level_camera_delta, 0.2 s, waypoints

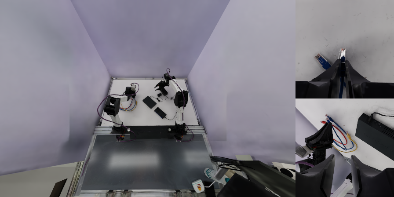R 91 798 621, -63 76 18, 55 59 -59, 24. L -174 910 608, 32 62 72, 94 -10 -33, 8. Camera 954, -1 86 52, 100 1 0

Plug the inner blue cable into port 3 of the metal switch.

R457491508517477525502 L512461508513525493492
